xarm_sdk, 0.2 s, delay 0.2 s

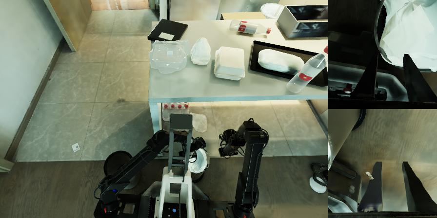R 265 -326 347, 0 0 -100, 16 -99 0, 19. L 231 -71 359, 0 -1 -100, 24 -97 1, 25. Camera -112 43 1477, 54 4 -84, 5 -100 -1
right.set_servo_cartesian([264.5, -326.4, 346.7, -179.8, 0.2, 9.1])
right.set_gripper_position(162)
left.set_servo_cartesian([230.6, -71.1, 358.6, 179.6, -0.1, 14.0])
left.set_gripper_position(213)

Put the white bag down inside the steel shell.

right.set_servo_cartesian([264.3, -326.3, 346.7, -179.8, 0.2, 9.1])
right.set_gripper_position(172)
left.set_servo_cartesian([234.6, -72.1, 316.7, 179.8, -0.1, 13.5])
left.set_gripper_position(205)
